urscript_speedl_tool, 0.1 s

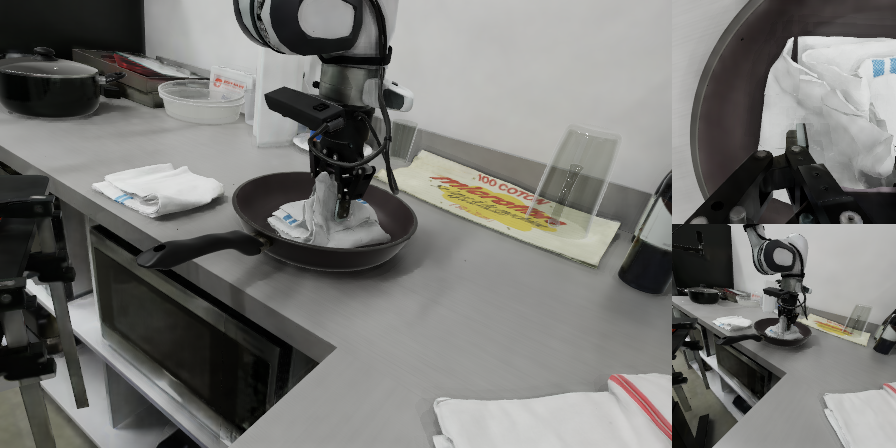R 33 267 613, 0 100 1, -60 -1 80, 42. Camera 343, 6 43 90, 99 -14 0

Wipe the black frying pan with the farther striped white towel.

speedl(in_tool([-0.022, 0.100, 0.001, 0.00, 0.00, 0.00]), a=5)
rq_move(250)
